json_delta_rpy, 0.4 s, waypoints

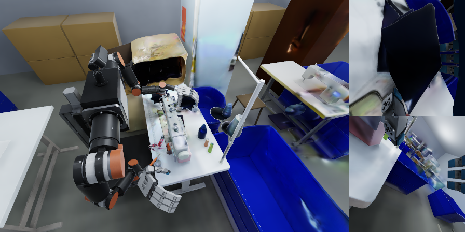R 274 -481 109, 79 0 -62, 1 100 1, 142, tips -102 -34 150, -164 -201 127, -134 -219 125, -105 -237 123. L 597 217 48, -3 7 -100, 100 6 -2, 125, tips -104 27 148, -142 182 139, -112 198 138, -80 209 137. Camera 230 -777 1038, 16 65 -74, 97 -24 0

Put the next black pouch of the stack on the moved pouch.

{"right": {"index": {"index_x": 0.2, "index_y": 0.2, "index_z": 0.2}, "middle": {"middle_x": 0.0, "middle_y": -0.1, "middle_z": 0.0}}, "left": {"position": {"x": -102.3, "y": 112.9, "z": 28.8}, "rotation": {"roll": 0.3, "pitch": 15.1, "yaw": -3.0}, "grip": 0.84, "thumb": {"thumb_x": 0.0, "thumb_y": 0.1, "thumb_z": 0.0}, "index": {"index_x": -0.3, "index_y": 0.5, "index_z": -0.2}, "middle": {"middle_x": -0.2, "middle_y": 0.4, "middle_z": -0.1}, "ring": {"ring_x": -0.2, "ring_y": 0.4, "ring_z": -0.1}}}
